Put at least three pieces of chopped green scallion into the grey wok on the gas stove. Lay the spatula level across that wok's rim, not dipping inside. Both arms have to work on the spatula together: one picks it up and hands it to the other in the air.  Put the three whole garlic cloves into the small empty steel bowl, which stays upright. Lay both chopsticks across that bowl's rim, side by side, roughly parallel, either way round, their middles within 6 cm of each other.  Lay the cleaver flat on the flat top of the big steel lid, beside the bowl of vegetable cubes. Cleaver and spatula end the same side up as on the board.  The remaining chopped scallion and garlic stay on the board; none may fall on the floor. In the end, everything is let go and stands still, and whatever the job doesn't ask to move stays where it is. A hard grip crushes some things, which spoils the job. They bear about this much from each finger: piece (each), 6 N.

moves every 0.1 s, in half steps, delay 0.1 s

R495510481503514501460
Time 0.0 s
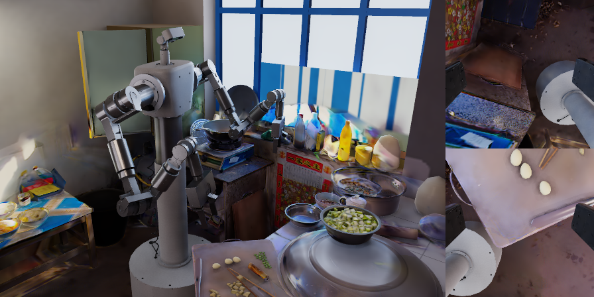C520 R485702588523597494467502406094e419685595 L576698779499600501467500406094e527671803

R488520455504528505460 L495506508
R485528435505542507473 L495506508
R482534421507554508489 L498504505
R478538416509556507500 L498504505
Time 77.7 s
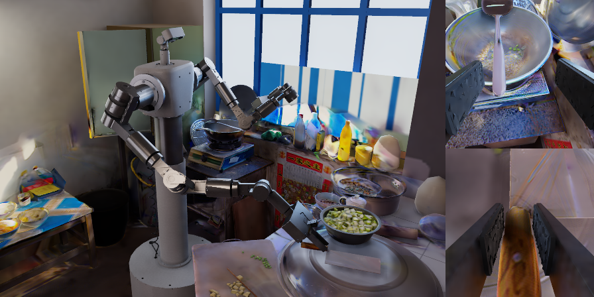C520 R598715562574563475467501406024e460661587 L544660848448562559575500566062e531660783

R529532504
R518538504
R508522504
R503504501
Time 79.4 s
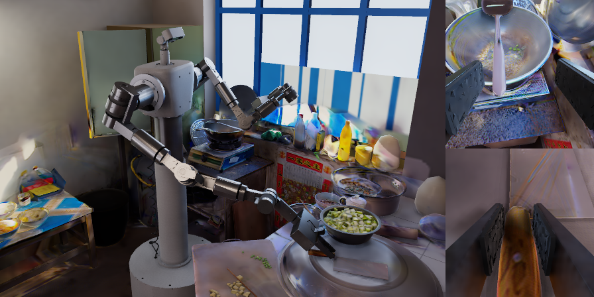C520 R602724563573564476468501405024e467657593 L544660848448562559575500566062e531660783

R501506502e500504513
R501504502e500504513
R500506500
R498506501
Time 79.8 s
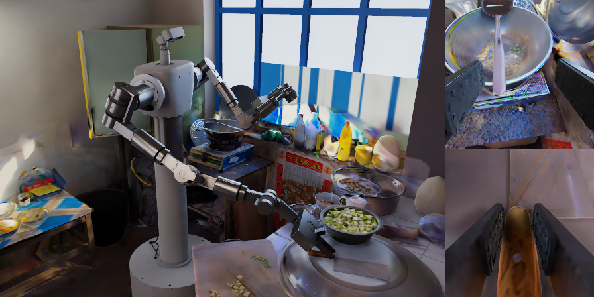C520 R602724563574563476469501405024e467657595 L544660848448562559575500566062e531660783

R500500500
R500500500
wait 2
R500502500500500500517
R500500500500500500517
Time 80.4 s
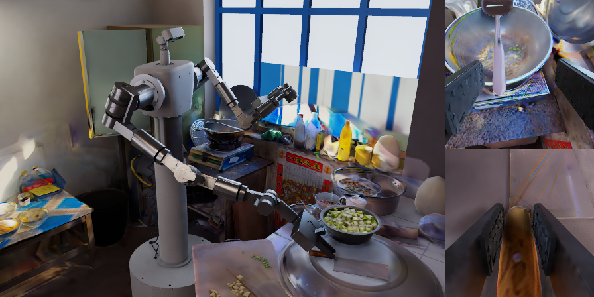C520 R602724563574563476469501405030e467657595 L544660848448562559575500566062e531660783

R500498500500500500510
hold
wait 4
R491474503
R481444507
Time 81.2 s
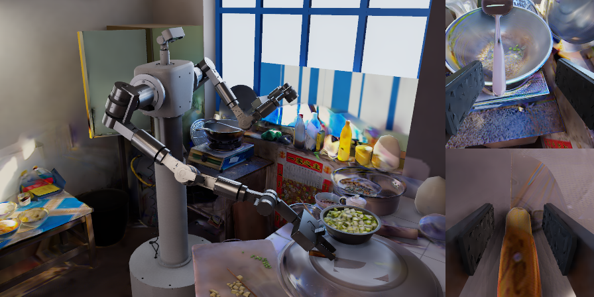C520 R602722565574563477469501405041e465658594 L544660848448562559575500566062e531660783

R458450490501506504500
R434468471505514509500
R413490449509522514500
R395512428513528519500
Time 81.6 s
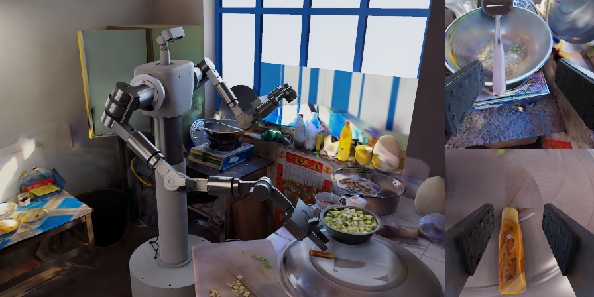C520 R590713560568568473460503408041e457663588 L544660848448562559575500566062e531660783

R388520422513532519500
R386524420514532520500e467512480
R394524426514530520500e475508484
R395528430515530518500
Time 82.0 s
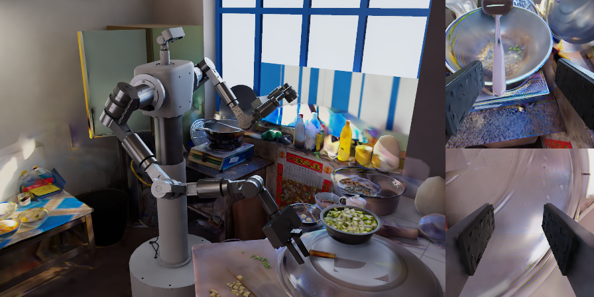C520 R566719543549581467439505421041e450665582 L544660848448562559575500566062e531660783

R399532433515530518500
R402536431513530519500
R406536434512528517500
R406536436512528517500
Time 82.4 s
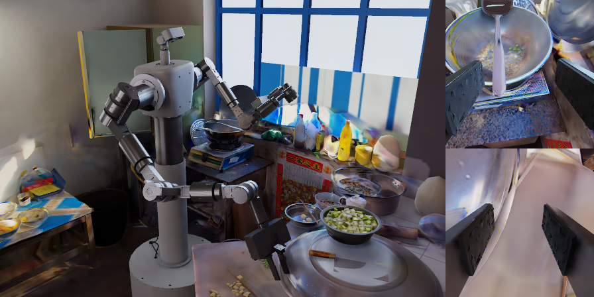C520 R545726529530589467422503437041e446664577 L544660848448562559575500566062e531660783

R432542454509520512500
R460546472505512507500
R478552487503506503500
R494552496
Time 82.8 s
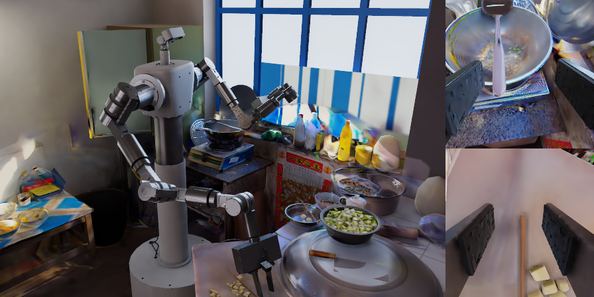C520 R534736520521592468416500446041e445664574 L544660848448562559575500566062e531660783

R497530499
R500506500
hold
hold
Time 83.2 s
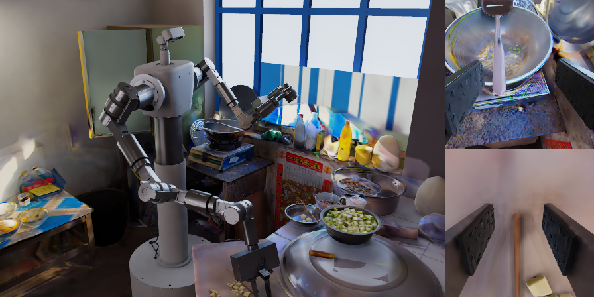C520 R533740520520593468415501447041e444664575 L544660848448562559575500566062e531660783

R501502502
R501504502
R500506500
R500506500
R503504501
R503504501
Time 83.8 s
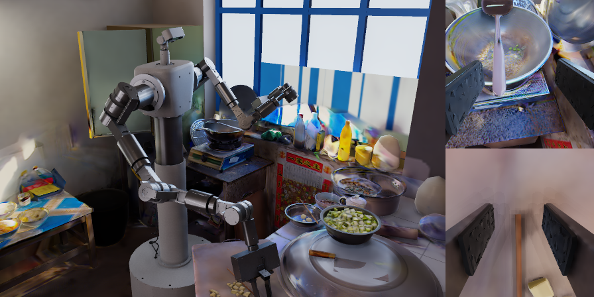C520 R533741520521593468415501447041e445664575 L544660848448562559575500566062e531660783

R500504500
R500504500
R500506500
R500506500
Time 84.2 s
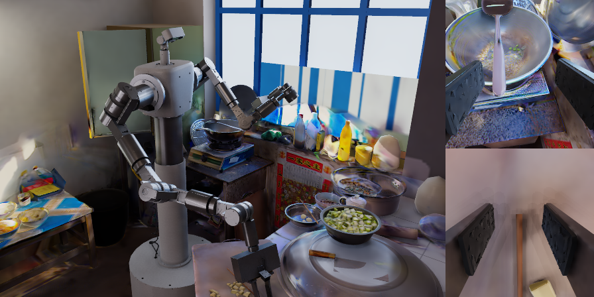C520 R533742520521593468415501447041e445664575 L544660848448562559575500566062e531660783

R500504500
R500504500
R500504500
R500504500
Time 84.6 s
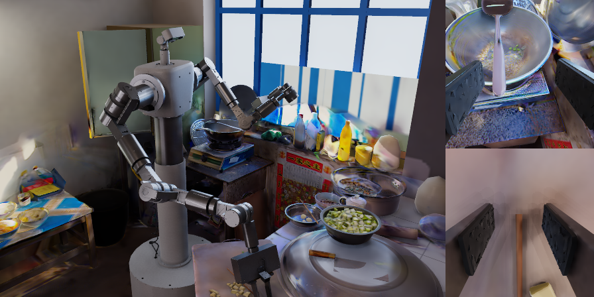C520 R533743520521593468415501447041e445664575 L544660848448562559575500566062e531660783

R500506500
R501506502
R501504502
R500500500
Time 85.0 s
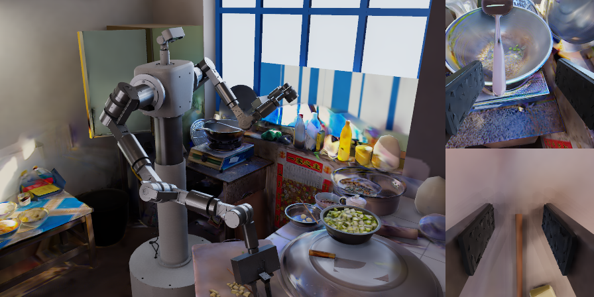C520 R533744520521593468415501447041e445664576 L544660848448562559575500566062e531660783

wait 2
R498500501
R498498501
hold
R498498501500500500460
R500498500500500500460
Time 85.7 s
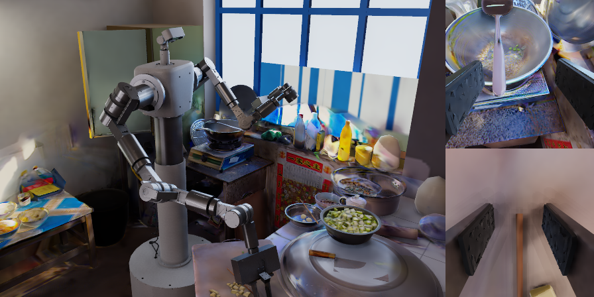C520 R533744521521593468416501446021e445664576 L544660848448562559575500566062e531660783

R500498500500500500480
hold
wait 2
R500470500
R500442500
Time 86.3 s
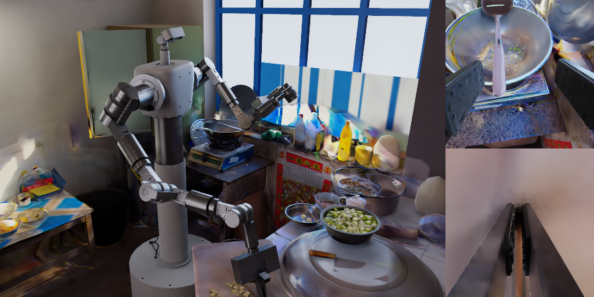C520 R533742522520593469416500446005e445664575 L544660848448562559575500566062e531660783

R509434518501502497497
R517434536504504492497
R532442569505506485497
R545446599508508480497
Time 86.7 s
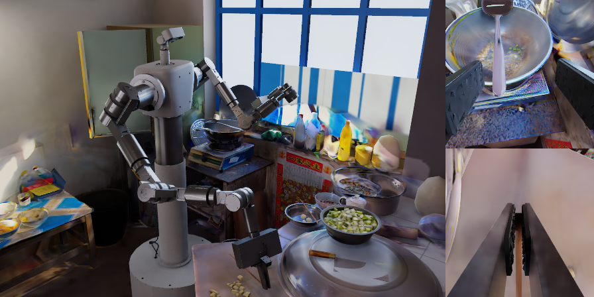C520 R537727528525592470414507450004e444666577 L544660848448562559575500566062e531660783

R550456614509510478497
R551468616509510478497
R552480619507508478497
R552492619508508480497
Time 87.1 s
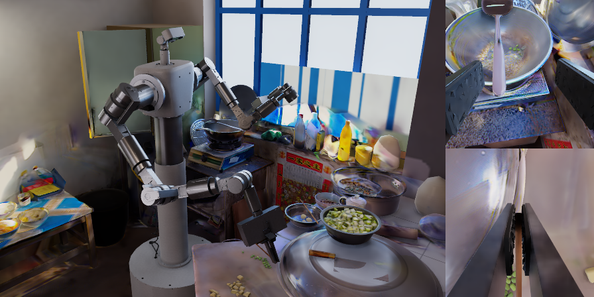C520 R548719554538588473413525458004e444672588 L544660848448562559575500566062e531660783

R553498621510508479497
R553498621509510478497
R554498625509510478497e507524589
R554498623508508480497
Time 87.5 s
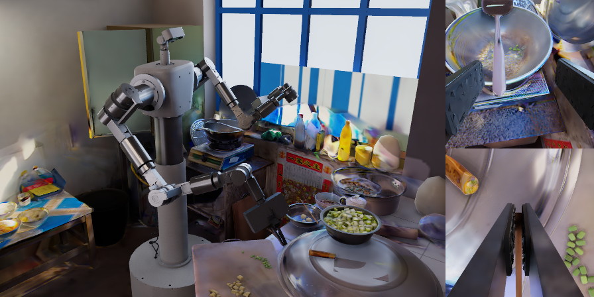C520 R560719579551583475416542467004e446677603 L544660848448562559575500566062e531660783

R554498623508508480497
R553496621509510478497
R556500618509508478497
R562502611508508480497
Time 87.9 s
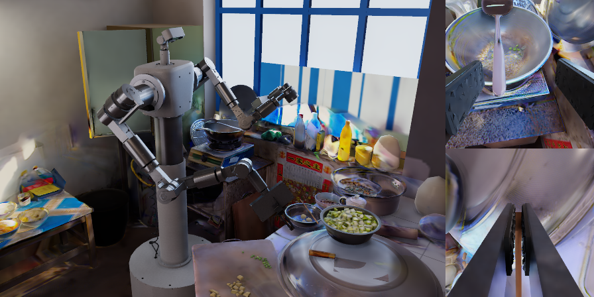C520 R572717604562574476422558476004e448679621 L544660848448562559575500566062e531660783

R565510597506508481497
R565516585506508483497
R571516576506506483497
R575518571506506483497
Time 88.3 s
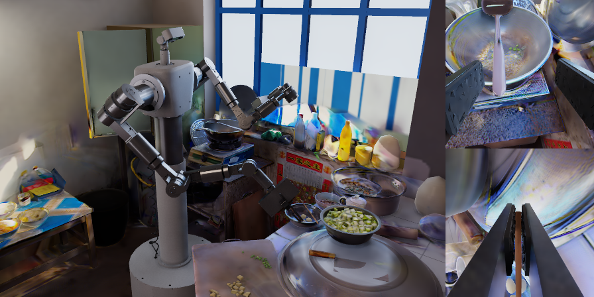C520 R587721623570567475429569485004e453676633 L544660848448562559575500566062e531660783

R559526555504506488497
R546530539501502491497
R533536526
R522538513
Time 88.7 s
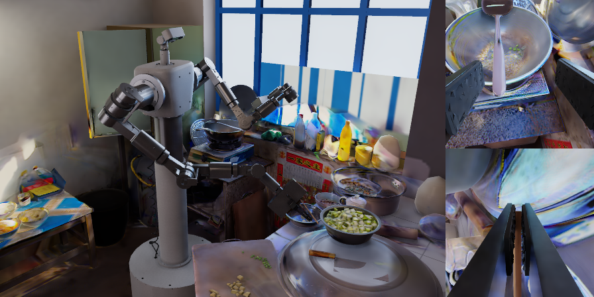C520 R597728632574562475434574489004e460670639 L544660848448562559575500566062e531660783

R512522504e517486489
R504502501e507496489
hold
hold
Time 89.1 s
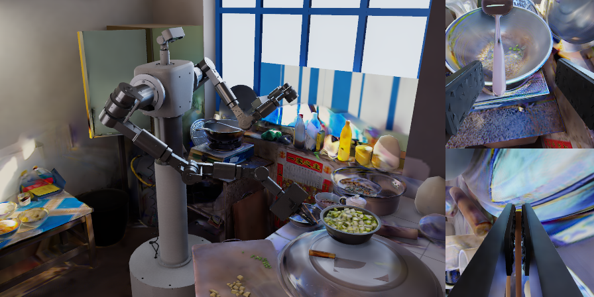C520 R599731634574562475434574489004e463667638 L544660848448562559575500566062e531660783

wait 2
R500502500
R500502500
R500504500
R500504500
R500504500
R500506500
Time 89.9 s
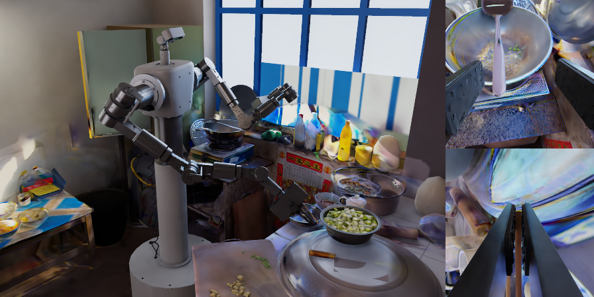C520 R599732634574562475434574489004e463667638 L544660848448562559575500566062e531660783

R500506500
R501504502
R501504502
R500504500e503500486
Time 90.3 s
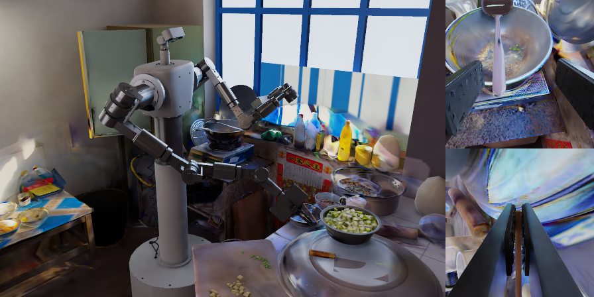C520 R599733633574562475434574489004e463667638 L544660848448562559575500566062e531660783

R500504500e503500486
R500506500
R500504500
R500506500
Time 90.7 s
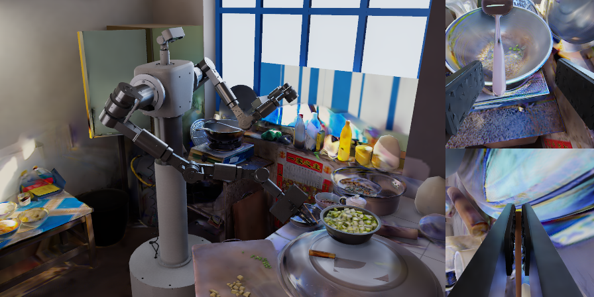C520 R598734634574562475434574489004e464667636 L544660848448562559575500566062e531660783

R500506500
R500500500
R500500500
hold
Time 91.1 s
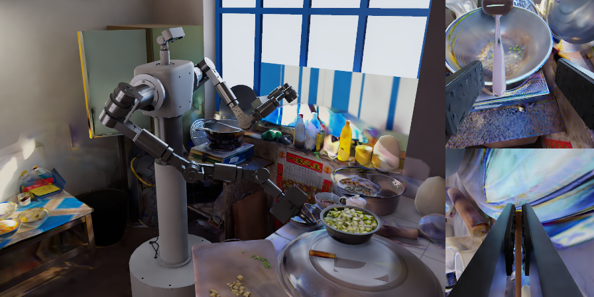C520 R599734633575562475434575489004e464667636 L544660848448562559575500566062e531660783

hold
R500500500500500500517
R500500500500500500517
R500502500500500500506
